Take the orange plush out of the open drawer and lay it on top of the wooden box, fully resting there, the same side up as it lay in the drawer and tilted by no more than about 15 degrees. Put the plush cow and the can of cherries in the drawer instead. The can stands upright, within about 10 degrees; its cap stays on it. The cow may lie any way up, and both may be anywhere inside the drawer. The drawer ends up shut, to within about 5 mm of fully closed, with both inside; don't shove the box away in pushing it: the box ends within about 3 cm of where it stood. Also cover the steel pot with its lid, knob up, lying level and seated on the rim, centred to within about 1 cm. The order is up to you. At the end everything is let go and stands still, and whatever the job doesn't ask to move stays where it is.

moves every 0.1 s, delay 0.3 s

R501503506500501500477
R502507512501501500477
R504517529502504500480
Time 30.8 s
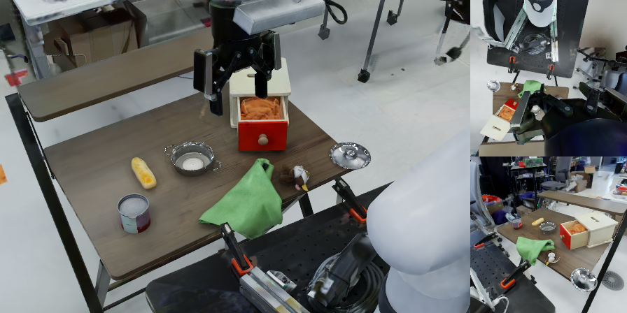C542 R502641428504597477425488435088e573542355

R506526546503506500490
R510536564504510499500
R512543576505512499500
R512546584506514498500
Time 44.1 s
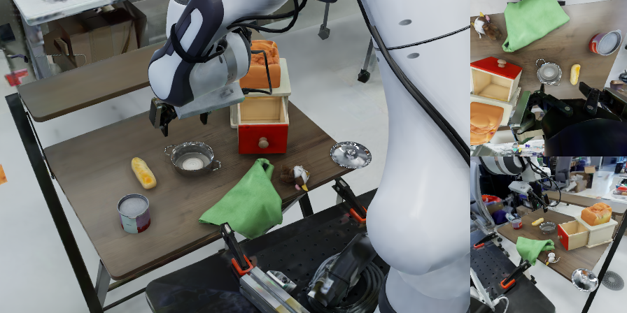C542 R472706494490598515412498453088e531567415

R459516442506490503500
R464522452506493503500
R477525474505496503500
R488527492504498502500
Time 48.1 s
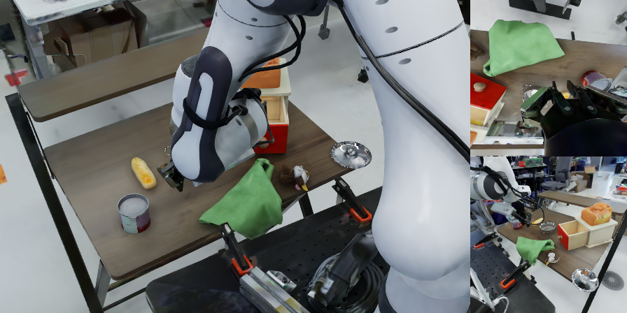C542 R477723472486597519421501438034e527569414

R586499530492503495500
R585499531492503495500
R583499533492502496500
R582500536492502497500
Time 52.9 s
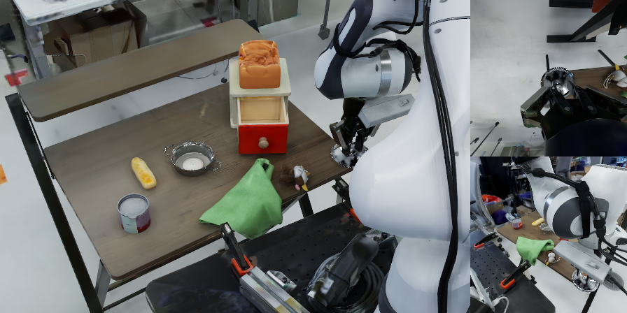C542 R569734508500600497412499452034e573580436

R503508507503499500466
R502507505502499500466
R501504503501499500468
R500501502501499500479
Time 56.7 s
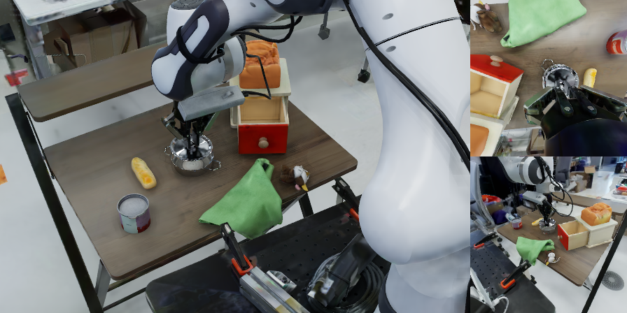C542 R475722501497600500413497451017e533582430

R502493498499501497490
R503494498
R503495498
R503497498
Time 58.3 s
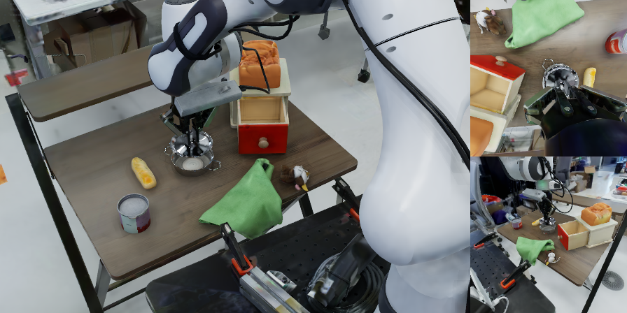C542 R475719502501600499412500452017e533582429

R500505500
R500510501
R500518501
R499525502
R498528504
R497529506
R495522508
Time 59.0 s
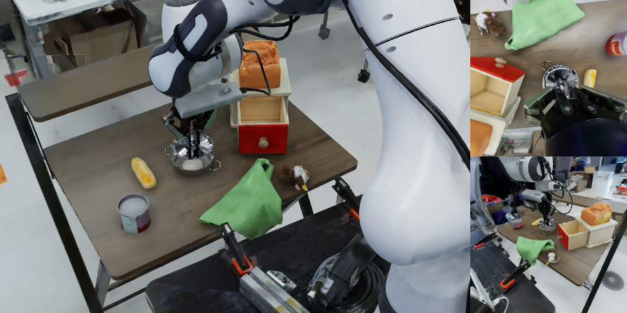C542 R476721500501600499412500452017e533582429

R494515509
R494509511503500501490
R493506512503500501490
R494506511
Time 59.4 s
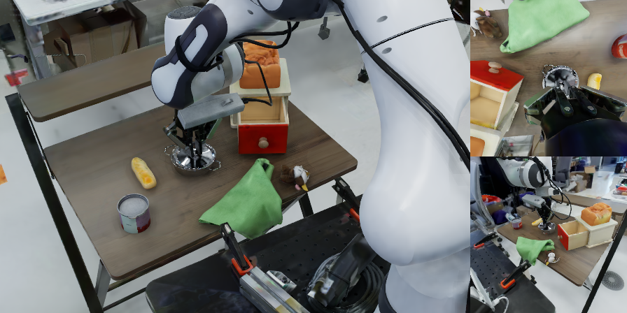C542 R477727499501600498412500452017e532585431

R494506511
R495507509
R496507506
R498505503
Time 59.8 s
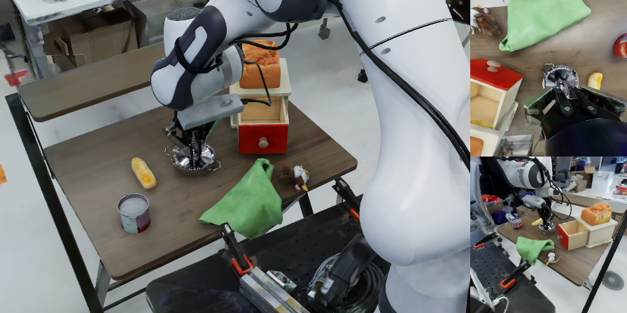C542 R476727500501600499413501451017e531585431

R499502502
hold
hold
hold
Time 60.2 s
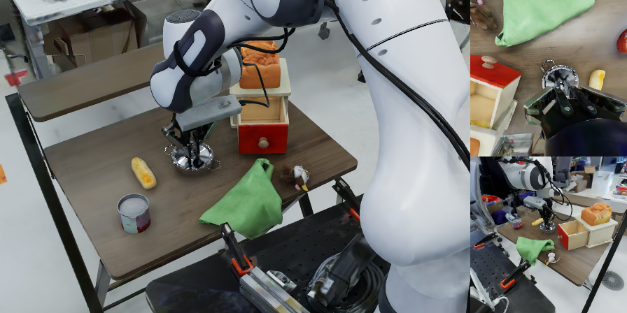C542 R475729502501600500412501452017e531587431

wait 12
R501500498499500500519
R501500498499500500519
R501500498499500500519
R500499499500500500511
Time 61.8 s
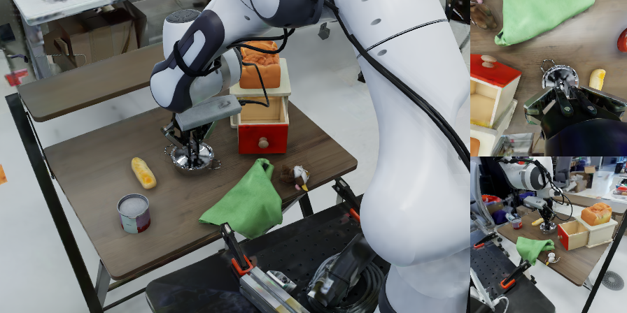C542 R475729502501600500412501452017e530588432

R499497499
R499497500
R499497500
R499497500
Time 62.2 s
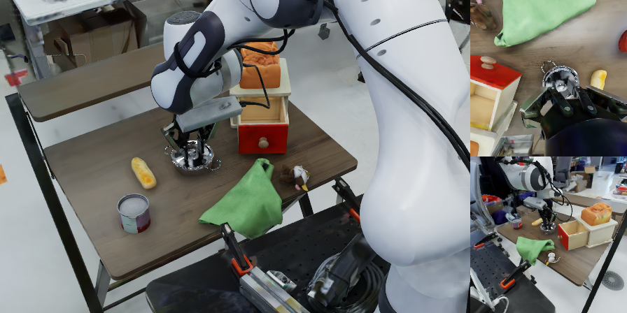C542 R475729502501600500412501452036e530588432

R499497500
R499497500
R499497500
R499497500
R499498499
hold
R500492498
R500485498500499501500
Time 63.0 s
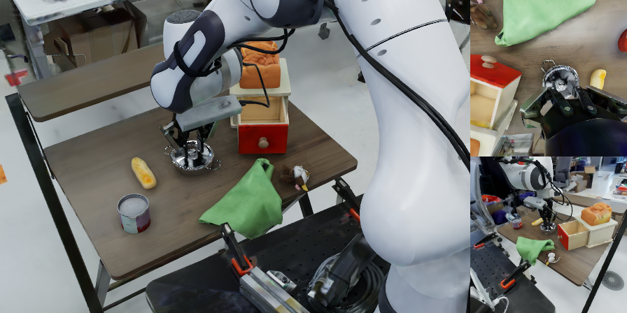C542 R475729502501600500412501452036e531588432

R499474495501498502540
R498465492502497503540
R490471477504495504540
R483480463505493505539
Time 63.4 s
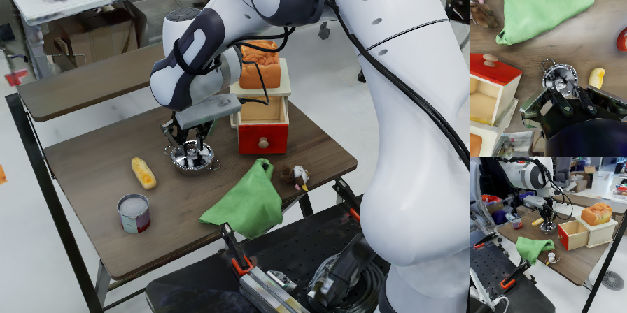C542 R474727502500600501412501452038e531586431

R472492443508490506529
R464500428510489507520
R459502418511488508510
R459502416512488508500
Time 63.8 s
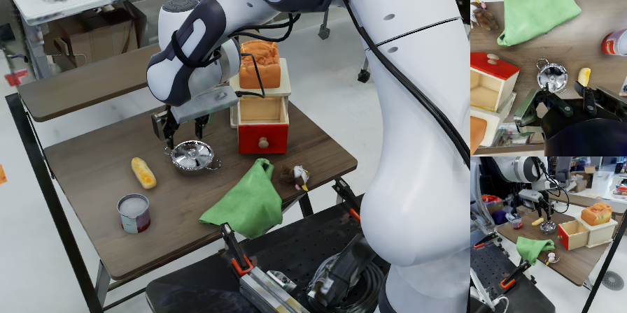C542 R470719497496600505415499448072e531579426

R464499424511490507500
R469498433510492506500
R478496453507495504500
R486495471505497502500
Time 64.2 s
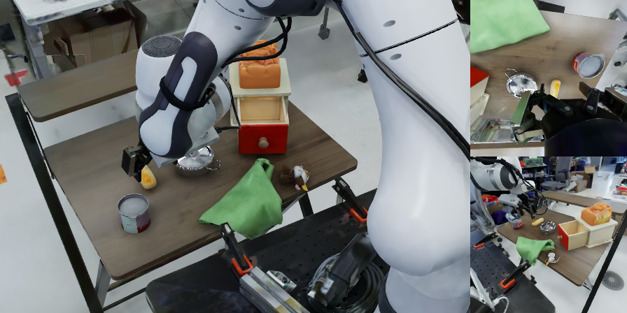C542 R455721473486598515423498437087e524574417

R495495490504499501500
R501495503
R504497507
R504498507
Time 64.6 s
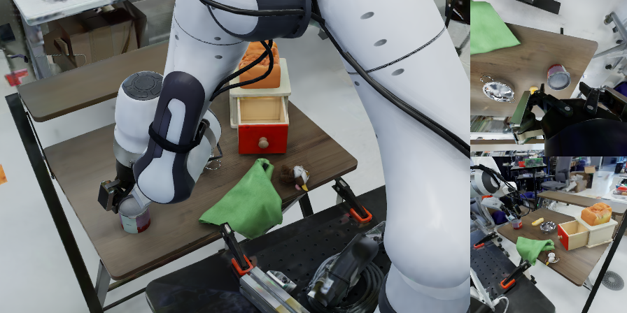C542 R446721455481596519427499432087e515572406

R502498505
R501498504
R500498503
hold
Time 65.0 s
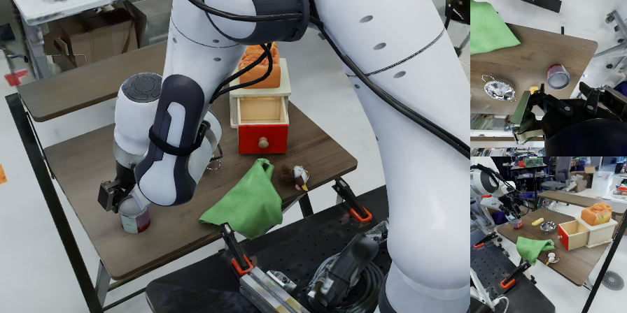C542 R447720456481596521427500432087e514572404

hold
hold
hold
hold
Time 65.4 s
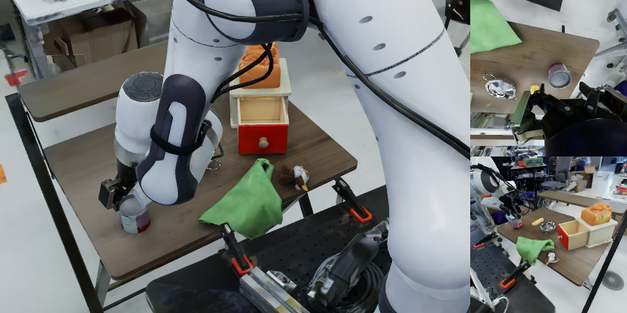C542 R447720457481596522427501432087e514572404

R500505500
R500510500
R500518500
R499526501
R498529501
R496529503
R494522504
R492515506
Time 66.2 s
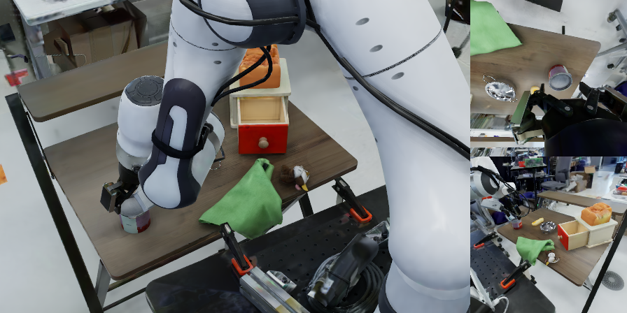C542 R448722456481596522427501432087e513573404

R491510507
R492508507
R493508506
R494508505
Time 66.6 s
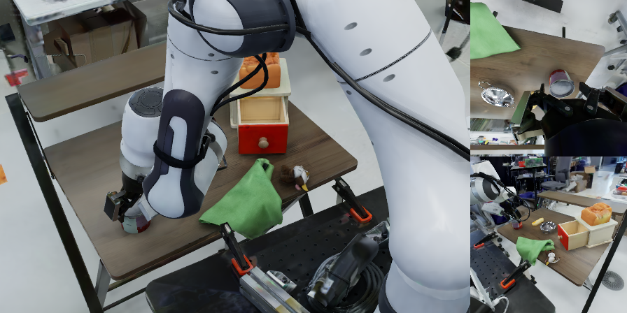C542 R449727455481596521427501432087e511576405

R496507503500501500460
R498504502500501500460
R499502501499500500460
R500499500499500500460
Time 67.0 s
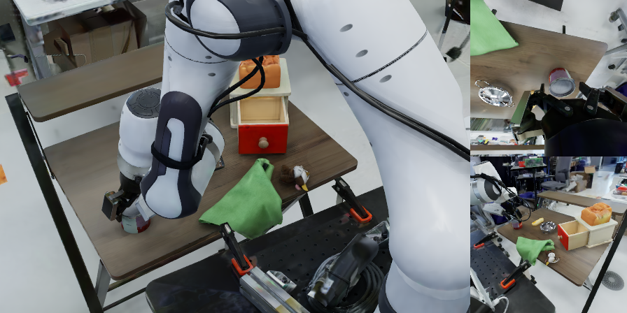C542 R447728457481596522427501432086e510577406

R501499499499500500460
R502499499499500500460
R502499499499500500460
R501499498
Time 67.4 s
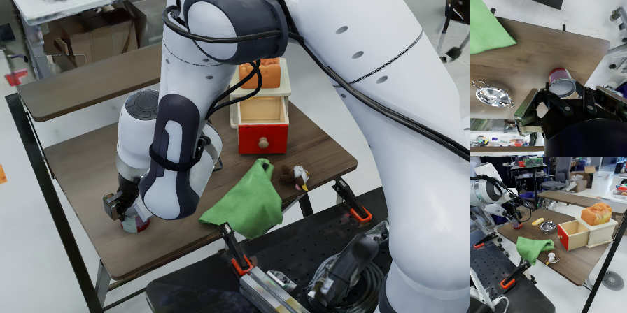C542 R446729457480596522427501432066e509579406

R501499498
R501499498
R501499498
R502492499500500499490
